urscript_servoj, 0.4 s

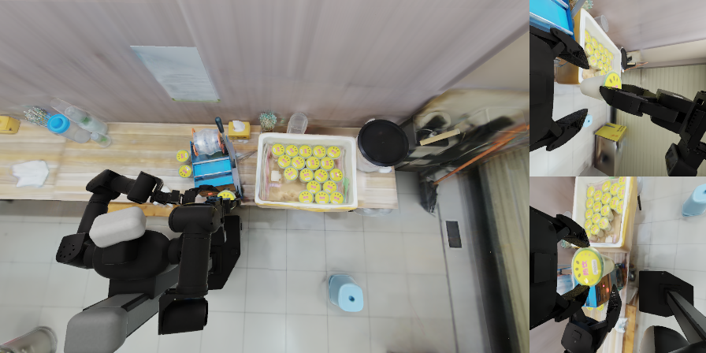R joints -42 -167 15 -129 31 -70 -11, 204 -352 508, 28 0 -96, -1 100 0, 83. L joints -74 8 -67 -121 88 45 16, 199 -317 468, -10 -95 -31, -99 10 1, 92. Camera 90 -529 1456, 22 0 -98, -5 -100 -1
servoj([-0.7274, -2.9126, 0.2687, -2.2437, 0.5329, -1.2180, -0.1877]) # right
rq_move(25) # right
servoj([-1.2853, 0.1349, -1.1754, -2.1194, 1.5400, 0.7887, 0.2849]) # left
rq_move(0) # left

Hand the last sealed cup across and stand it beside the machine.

rq_move(67) # right
servoj([-1.3258, 0.0569, -1.2213, -2.0311, 1.5230, 0.7540, 0.2794]) # left
rq_move(18) # left
